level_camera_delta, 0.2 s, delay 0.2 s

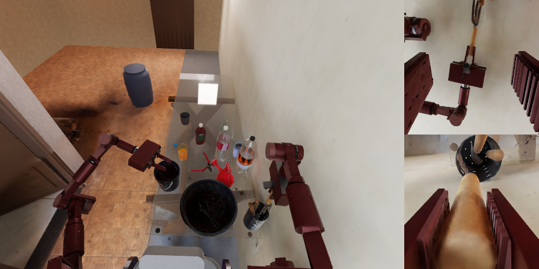R 328 747 354, 4 100 0, 10 -1 99, 22. L -154 773 514, 92 21 -34, 31 16 94, 49. Camera 1160, 2 73 68, 100 -3 0

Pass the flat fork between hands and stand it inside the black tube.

R506514503500502500489 L500500500500500500501
